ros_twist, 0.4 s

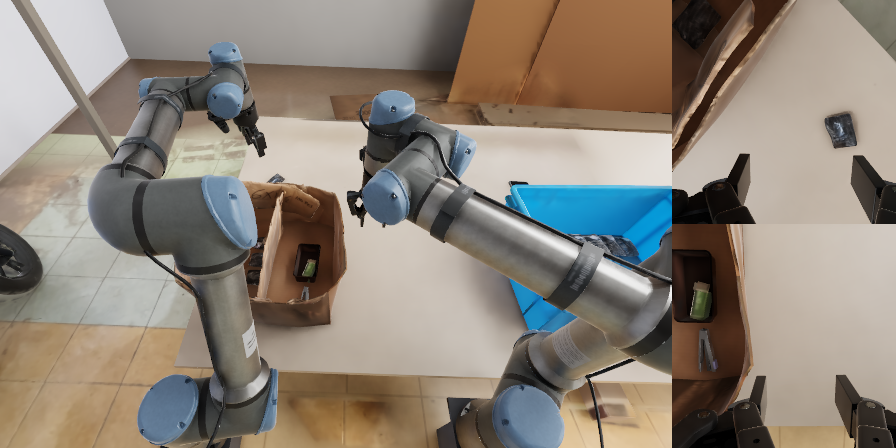R 396 -53 325, 0 0 -100, 1 -100 0, 48. L 722 305 290, 12 -6 -99, 76 64 5, 68. Camera -122 42 917, 65 0 -76, 3 -100 3

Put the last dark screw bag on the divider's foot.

right_twist: {linear: {x: 0.011, y: -0.049, z: 0.007}, angular: {x: 0.00, y: 0.00, z: 0.00}}
right_gripper: {position: 0.048}
left_twist: {linear: {x: 0.223, y: -0.022, z: -0.145}, angular: {x: -0.05, y: 0.07, z: 0.61}}
left_gripper: {position: 0.068}
